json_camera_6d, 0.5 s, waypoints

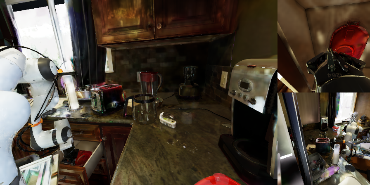R -467 512 801, 15 97 18, 25 -21 95, 5. Camera 733, -6 -96 -27
{"arm": {"position": [-0.467, 0.512, 0.801], "rotation": [-0.957, 0.096, 0.273, 0.249, -0.208, 0.946], "gripper": 0.005}}

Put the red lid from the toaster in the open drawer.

{"arm": {"position": [-0.467, 0.510, 0.800], "rotation": [-0.958, 0.093, 0.270, 0.246, -0.207, 0.947], "gripper": 0.000}}
